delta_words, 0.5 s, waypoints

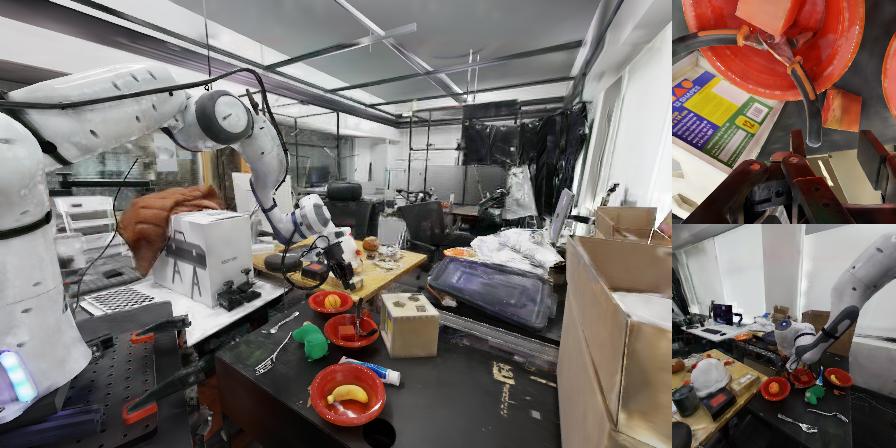R 46 410 878, 41 90 -18, -40 35 84, 40. Camera 558, 0 20 98, 100 0 0

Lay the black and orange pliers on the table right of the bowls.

R right 6 down 7 away 3 tipnear 1 tipright 1
